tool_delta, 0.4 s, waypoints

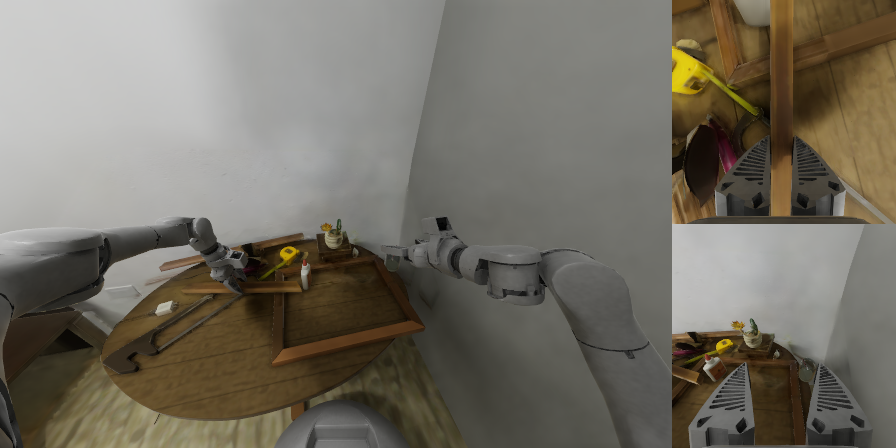R 217 405 496, -21 51 83, 97 0 25, 119. L -404 663 533, 14 98 12, -5 13 -99, 39. Base. Camera 706, 0 54 84, 100 0 0

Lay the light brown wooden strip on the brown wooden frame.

R500500500500500500499 L502501498500500500490 B500500500
